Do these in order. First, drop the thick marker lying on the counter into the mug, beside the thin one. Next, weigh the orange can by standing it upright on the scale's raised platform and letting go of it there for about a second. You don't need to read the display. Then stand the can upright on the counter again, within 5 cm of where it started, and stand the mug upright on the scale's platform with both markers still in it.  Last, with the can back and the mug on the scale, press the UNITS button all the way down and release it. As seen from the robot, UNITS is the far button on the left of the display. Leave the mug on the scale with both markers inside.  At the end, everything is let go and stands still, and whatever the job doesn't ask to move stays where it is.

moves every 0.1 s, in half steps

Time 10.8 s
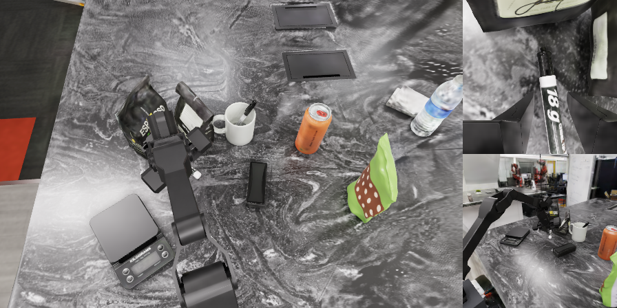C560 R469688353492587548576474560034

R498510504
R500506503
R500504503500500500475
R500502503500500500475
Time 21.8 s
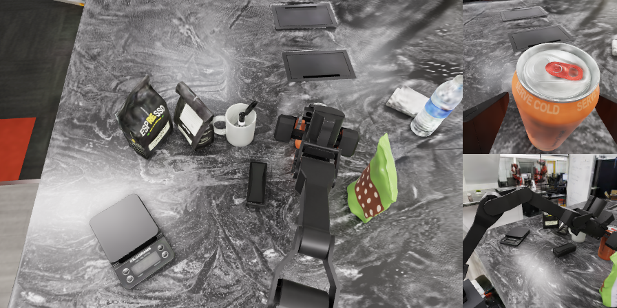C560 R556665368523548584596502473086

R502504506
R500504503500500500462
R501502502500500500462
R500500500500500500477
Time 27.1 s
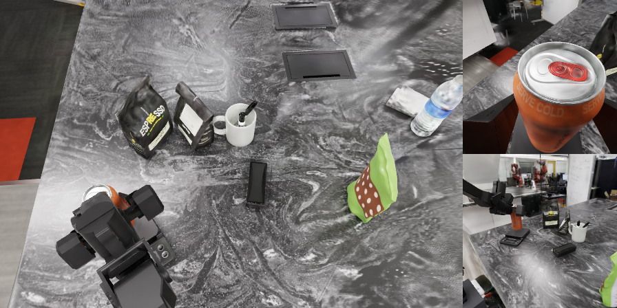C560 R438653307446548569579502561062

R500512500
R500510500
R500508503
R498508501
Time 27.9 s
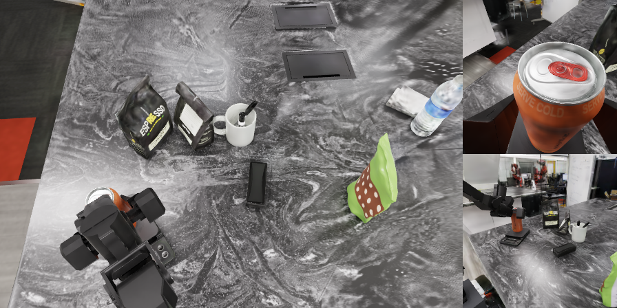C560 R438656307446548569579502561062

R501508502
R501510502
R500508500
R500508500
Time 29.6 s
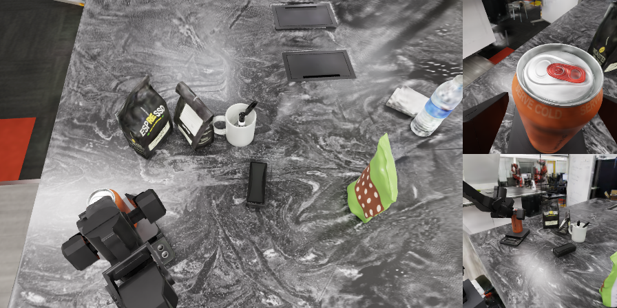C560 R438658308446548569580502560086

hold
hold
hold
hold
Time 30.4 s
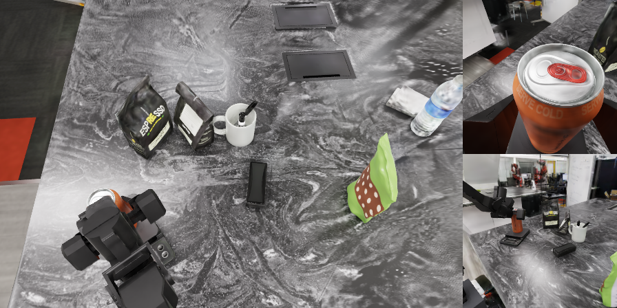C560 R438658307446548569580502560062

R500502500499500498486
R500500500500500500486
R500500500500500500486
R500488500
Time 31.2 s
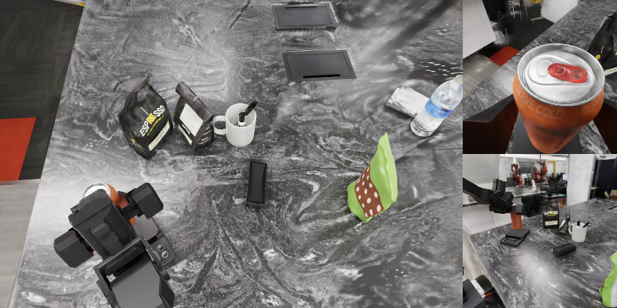C560 R438649307447550569580502560062

R503436500
R500462500
R498480501
R498492501
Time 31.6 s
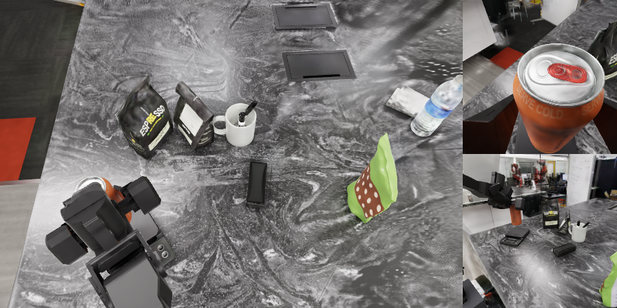C560 R438644307447550569580502560062

R498492501
R500490500
R500490500
R500494500
R498494501
hold
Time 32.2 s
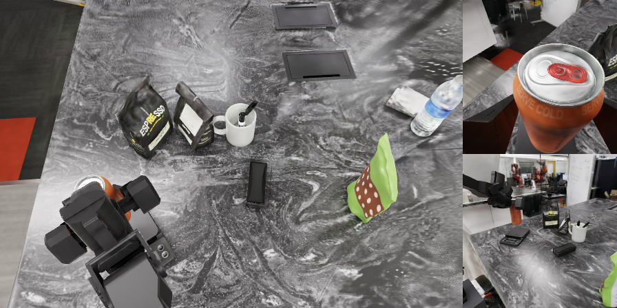C560 R438643307446549569580502560062

hold
hold
hold
R509502511500502500490
R531504537500510500490
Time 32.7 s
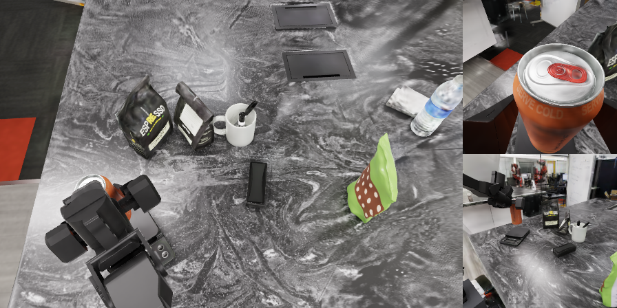C560 R439643309447549570580502559062

R560504572500522500490
R594504604500532500490
R628508625500540500490
R662512636500546500490
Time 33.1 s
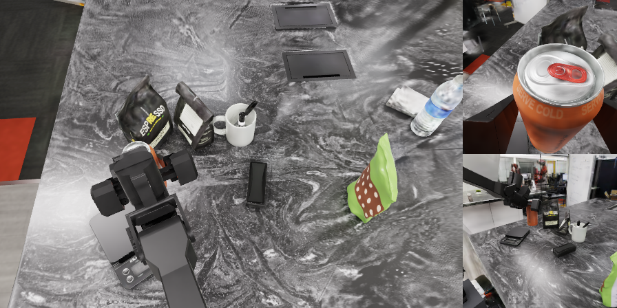C560 R460645330465549580592502539062

R694518633500550500490
R720520621501552502490
R738522601503552500490
R746526577502550499490
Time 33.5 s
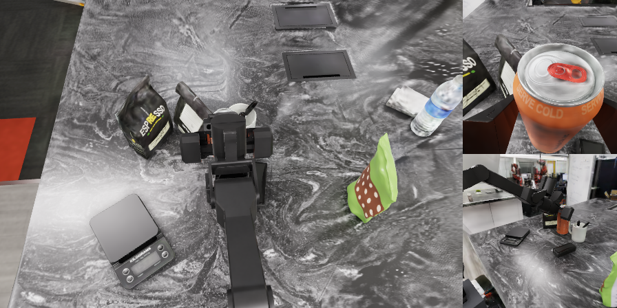C560 R505650354496549587600502503062

R740528550500548500490
R719526529500542500490
R685522513500536500490
R641516500503526500490
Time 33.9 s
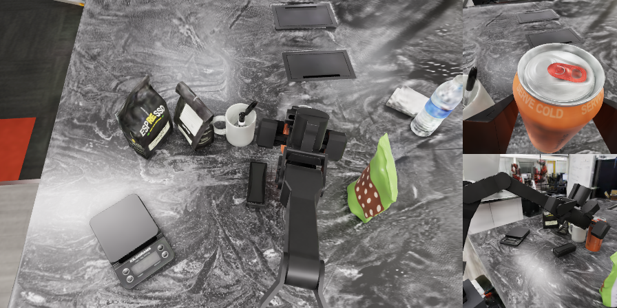C560 R546656359521549585597502475062

R584510495501516502490
R533504499
hold
R496496501
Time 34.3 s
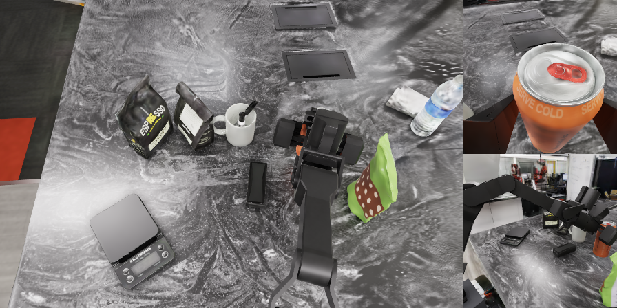C560 R553657359525549584596502470062

hold
hold
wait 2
R502502509
R504506517
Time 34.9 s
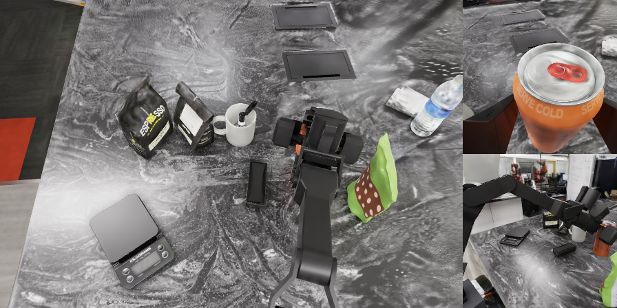C560 R554657360525549584596502471062

R505512522
R505512522499498498490
R504512520
R504514520
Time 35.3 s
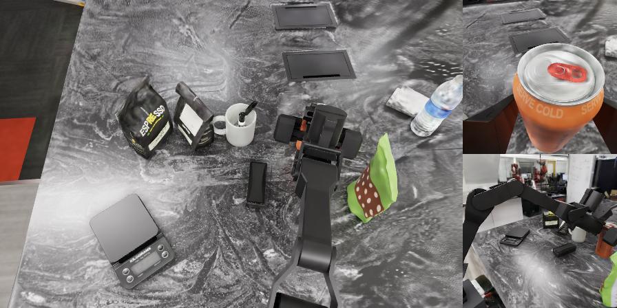C560 R555659364524549584596502471062

R505516519
R505518519
R503516516
R503516513
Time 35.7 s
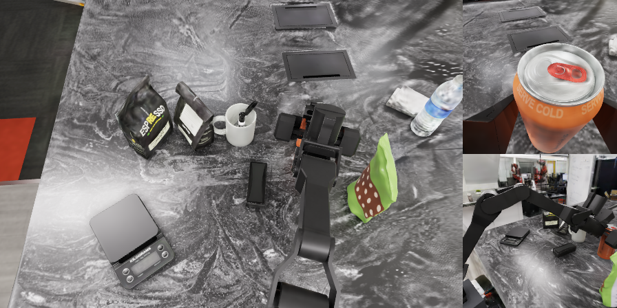C560 R556663367524549584596502471062

R502514509
R501512507
R501510504
R500510503
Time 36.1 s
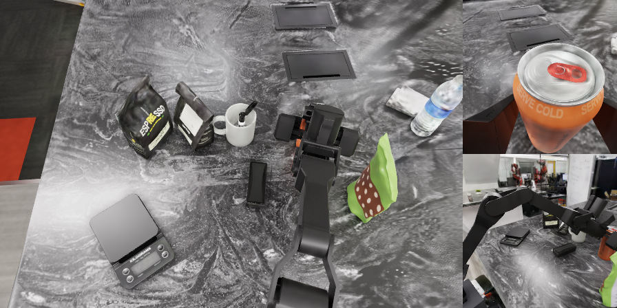C560 R556665368524549584596502471062

R498504501502500499524
R500506500500500500524
R500506500500500500519
R499510498
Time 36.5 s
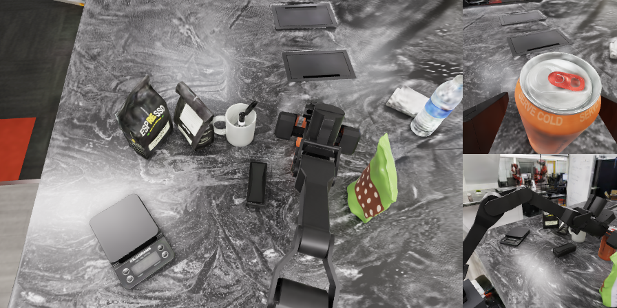C560 R556663369525546585596502471086

R494502487
R491492476
R488474458
R484464446
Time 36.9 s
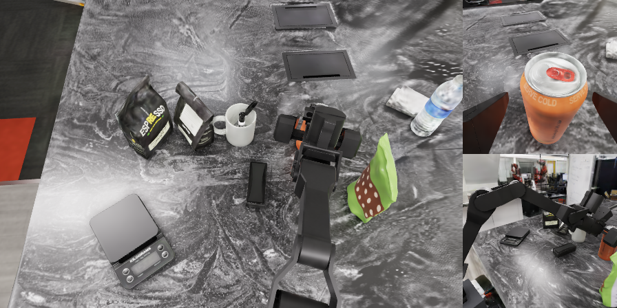C560 R554659363525547585596502471086

R479458434497490500500
R475452427497480500500
R477460438497478500500
R484472453497484500500
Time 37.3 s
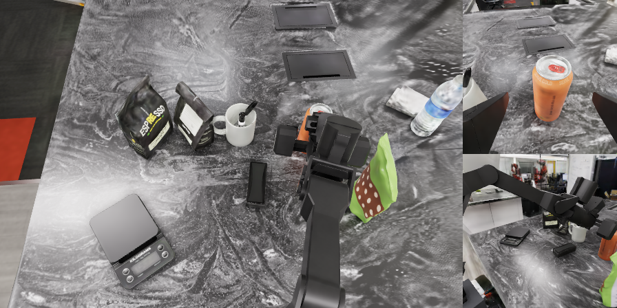C560 R551648351515547587598501482086

R491490476497490500500
R496502493
R499508498
R500508497
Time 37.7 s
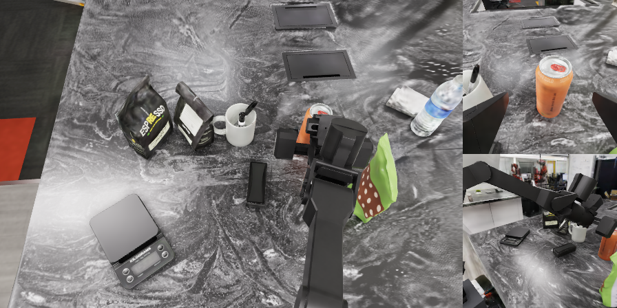C560 R550647349513547587599501485086

R500508500
R500506500
R500504500
R499504498
R499504498
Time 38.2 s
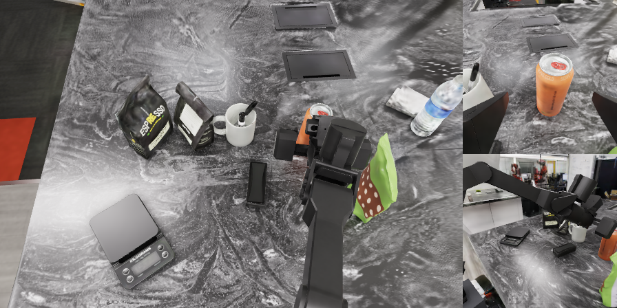C560 R550648349513548587599501485086

hold
hold
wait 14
R478510518500494500500
R429538552500476500500
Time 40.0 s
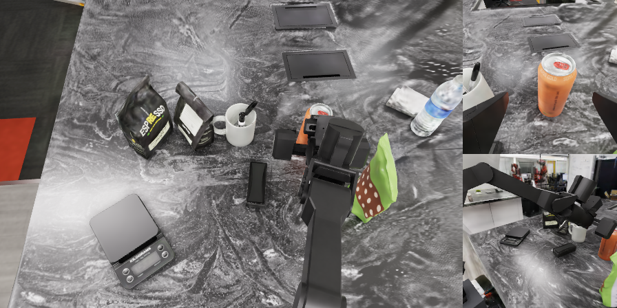C560 R547649351510548587599501488086

R363574585500454500500
R323596590499442498500
R326594572499446498500
R377566543500464500500
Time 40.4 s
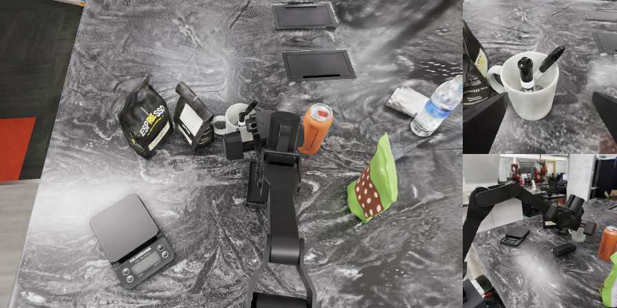C560 R515667365478549585597501524086

R450528515501486502500
R493502504
hold
hold
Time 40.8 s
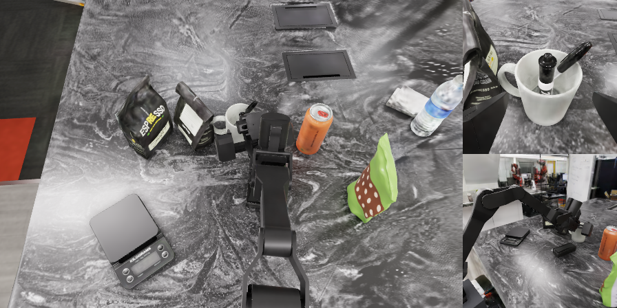C560 R512669367476548584596502527086

hold
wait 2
R501506507
R496514514
R495518519
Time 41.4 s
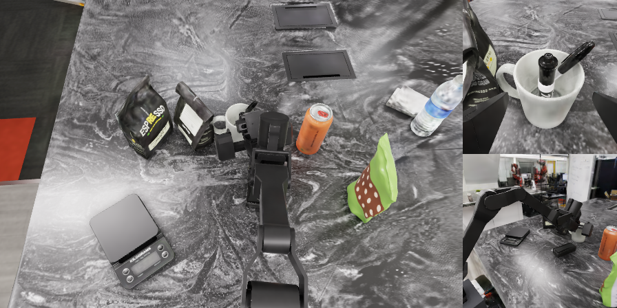C560 R511671368476548584596502527086

R494518521
R494518521
R495518519
R494518518
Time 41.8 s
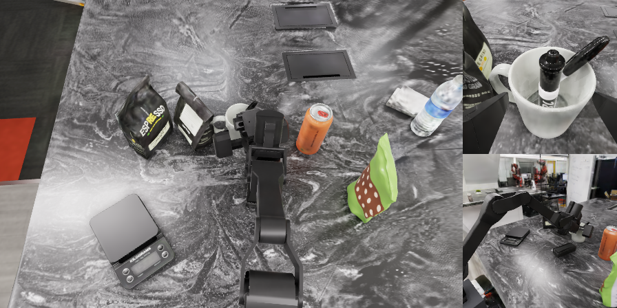C560 R510674372476548584596502527086

R494518518
R495516519
R496514517
R497514513
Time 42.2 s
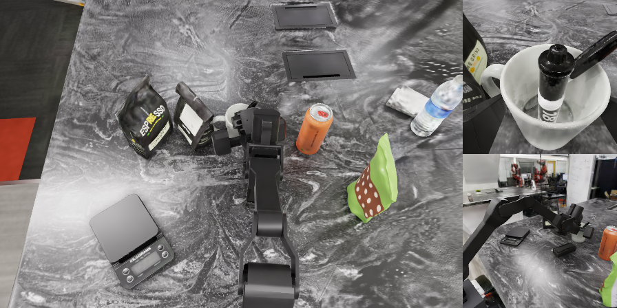C560 R509677376476548584596502527086

R498512510
R499508508
R498504507
R498504504499498498477
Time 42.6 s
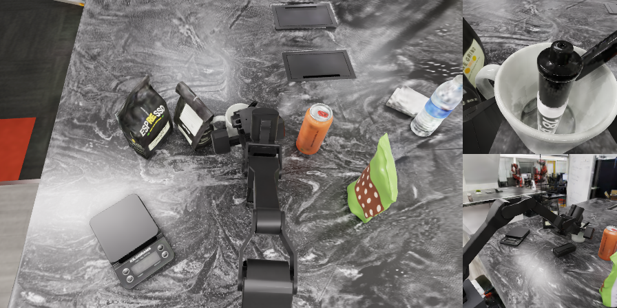C560 R508678377476548584596502527082

R500504500497498500477
R500502500498500501485
R502504499500500500487
R503504500500500500487
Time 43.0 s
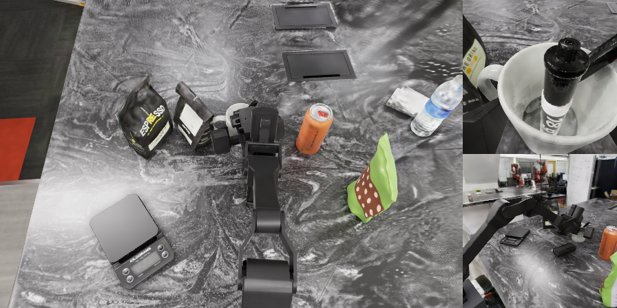C560 R508679377475548584596502528077

R500502500500500500487
R505494491
R507488481
R513476466
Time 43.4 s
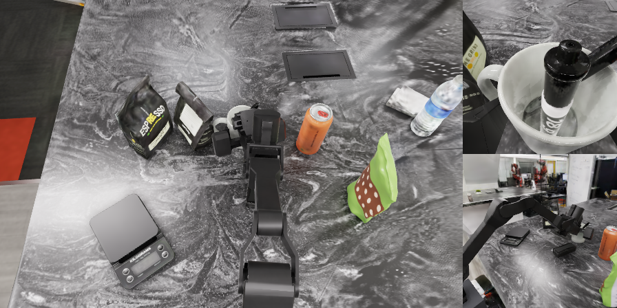C560 R509678374475549583596502527077

R517464458
R521446446
R523438437
R523438434
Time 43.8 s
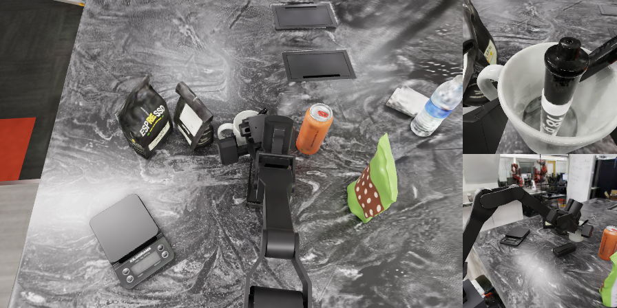C560 R514669363475549583596503527077

R524442435
R519452451
R513462463
R505478481
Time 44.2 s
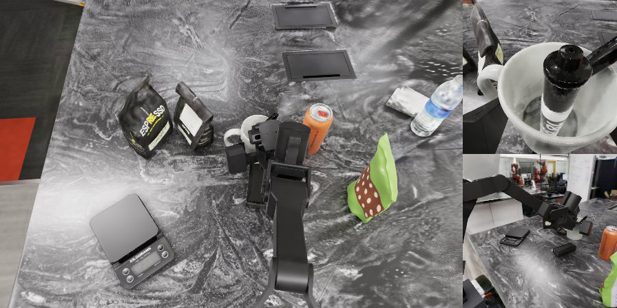C560 R517661354475549584596503527077

R501488494
R500492500
R500492500
R501492502
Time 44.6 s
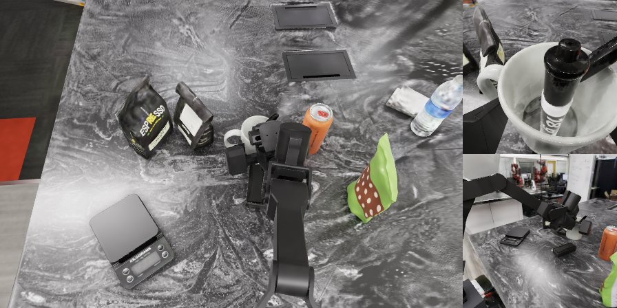C560 R517661353475549583596503527077

R500492503
R501494502
R498494501
hold
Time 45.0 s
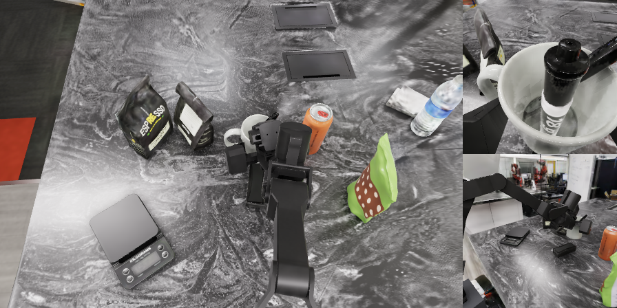C560 R517660354475548584596502527077

hold
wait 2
R485500497499498498490
R441504489499490498490
R383508475500480500490
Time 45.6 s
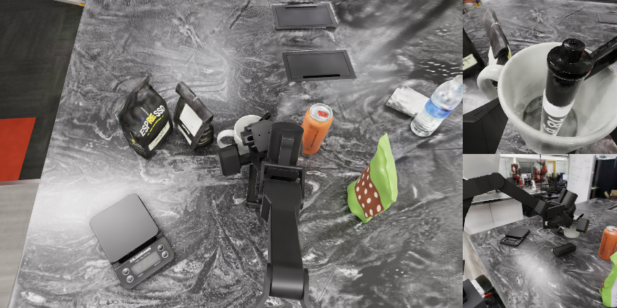C560 R510660352472549583595502532077

R335512458500470500490
R304514434500464500490
R295516410498460501490
R299520386498458501490
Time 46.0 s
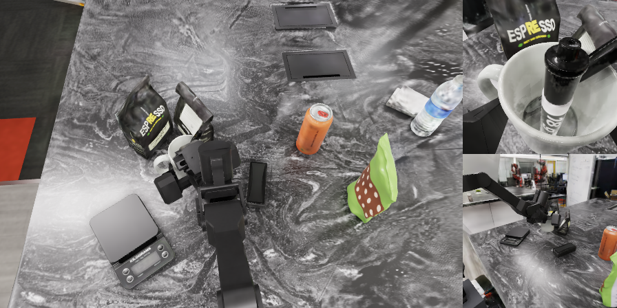C560 R471663337451549572583502555077

R317520374500460500490
R344520369500462500490
R377516381500468500490
R412512404500476500490
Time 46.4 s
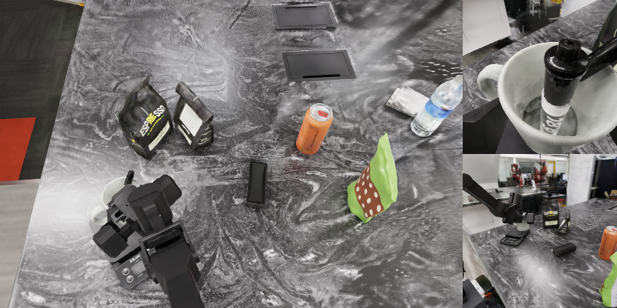C560 R442666312434549557566502575077

R451508442500486500490
R484504477
hold
hold
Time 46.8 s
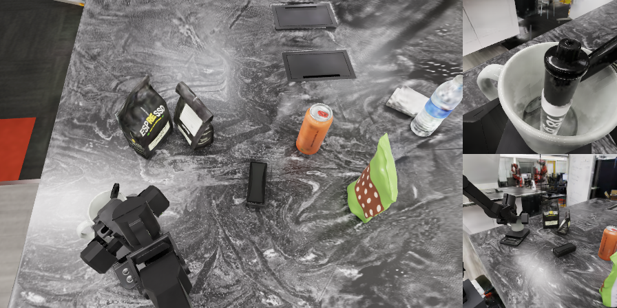C560 R438666307432549555563502577077

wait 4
R500510500
R501518502
R500524500
R500524500
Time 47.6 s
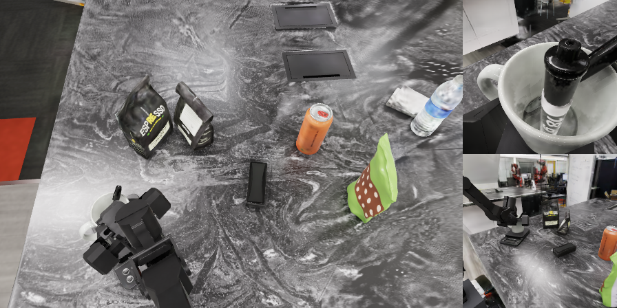C560 R438669307432549555564502577077

R500518500
R500516500
R500510500
R500508500
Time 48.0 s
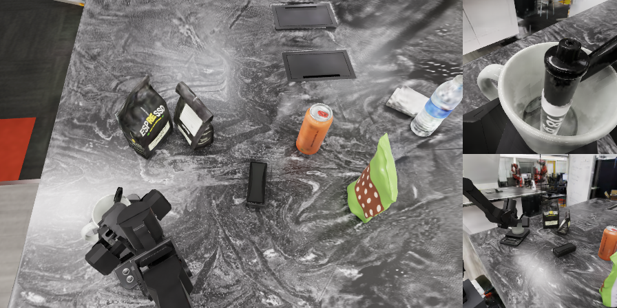C560 R438671308432548555564501577077

R501506502498500501514
R504506502498500501510
R503506500499500498508
R500506497
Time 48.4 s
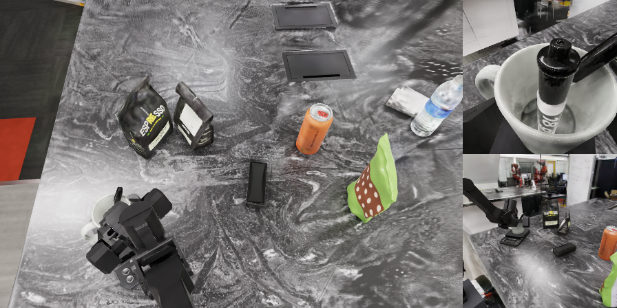C560 R438671308432547555564502577085

R508496494
R514488488
R526476478
R531468472
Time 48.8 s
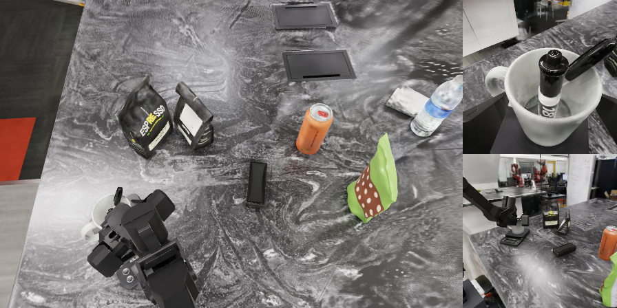C560 R441667305432547556564502577085

R539460465492502494500
R542456463487504487500
R538462468486506486460
R532472476486506486460
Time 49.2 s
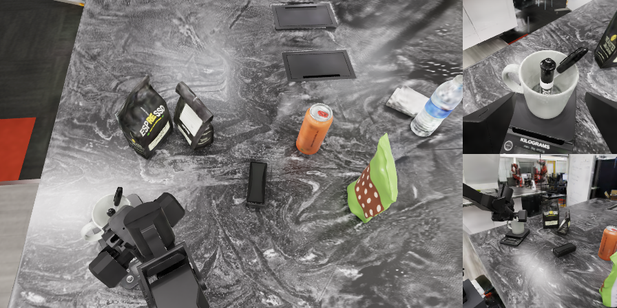C560 R448657299437556554566503575060

R518488487492504491460
R506498495497500497460
R499506498499500498472
R499506498497500500486
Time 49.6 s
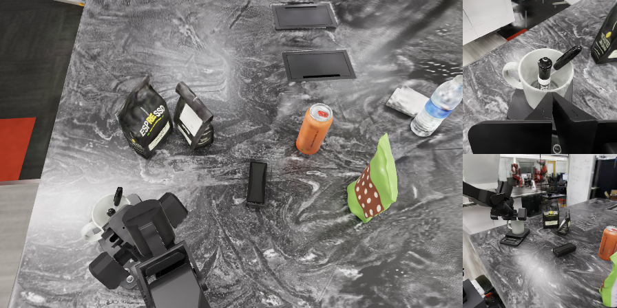C560 R450656298439558553567502575000

R502506499
R502506499
R499504498
hold
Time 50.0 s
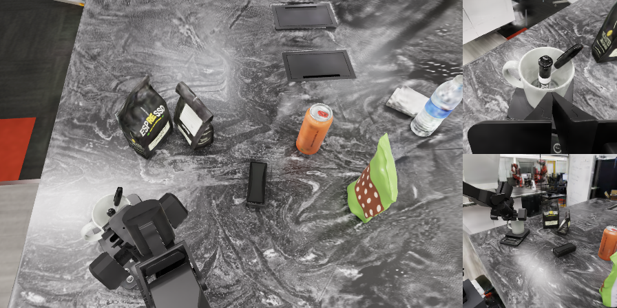C560 R450656298439559553567503575000

hold
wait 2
R494530474493502495500
R481594412479508484500
R487640365471512472500
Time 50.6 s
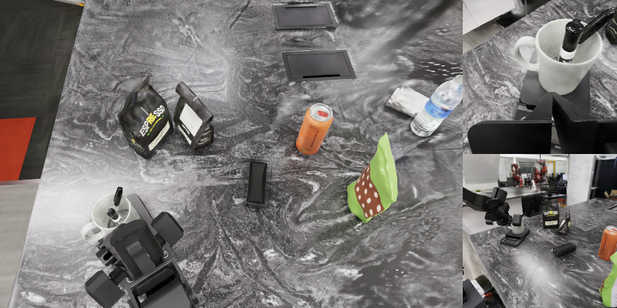C560 R448668287445568548569504572000

R502618384478512474500
R508552447493506488500
R502508490
hold
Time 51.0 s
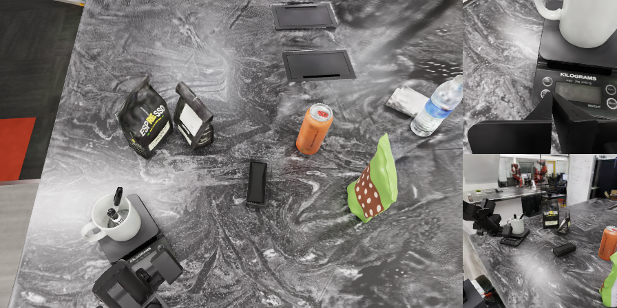C560 R449678276453575546572503569000

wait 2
R496500501
R495502504
R494502505
R495504507
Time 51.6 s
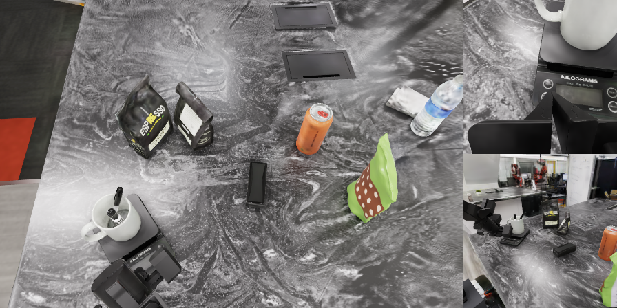C560 R448679276453575546572503569000

R495504507
R494504505
R494504505
R495504507
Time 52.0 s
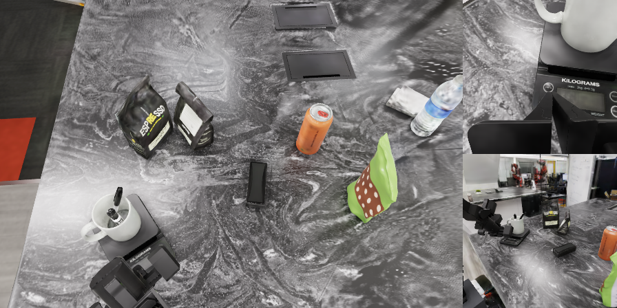C560 R447679278453575546572503569000

R495506507
R494504505
R494504505
R494504505
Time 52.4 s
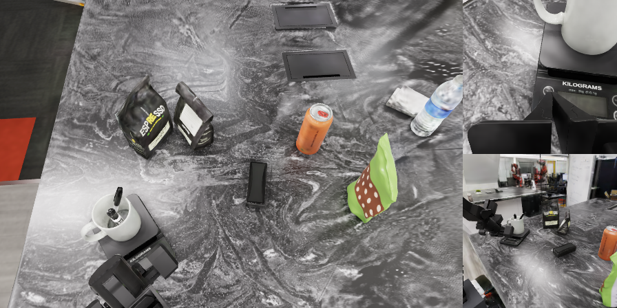C560 R446680279453575546572503569000

R494506505
R494506505
R495506507
R497506505
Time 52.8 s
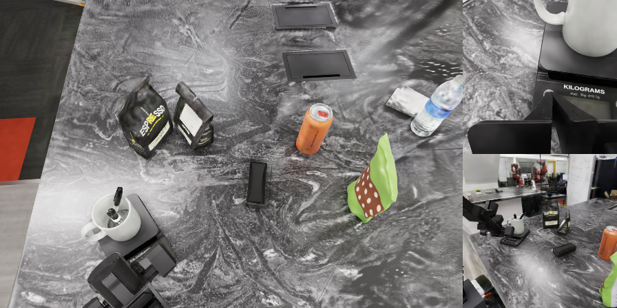C560 R445682280453575546572503569000

R495506504
R495506504
R494508505
R497506505
